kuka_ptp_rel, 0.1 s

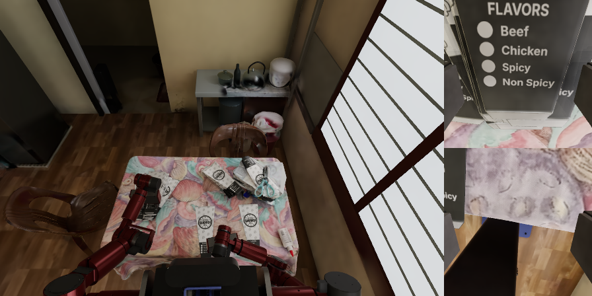R joints 133 -117 26 70 31 -108 -115, 276 -55 50, -1 3 -100, 17 -98 -4, 73. L joints -135 -106 98 -50 6 99 -17, 523 357 54, -3 3 -100, 2 -100 -3, 73. Camera -53 -28 1258, 64 -3 -76, -2 -100 2

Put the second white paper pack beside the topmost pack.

R: PTP_REL {A1 2.74, A2 -2.37, A3 -4.61, A4 -5.87, A5 4.38, A6 4.32, A7 2.84}
R: GRIP(71.8)
L: GRIP(71.8)
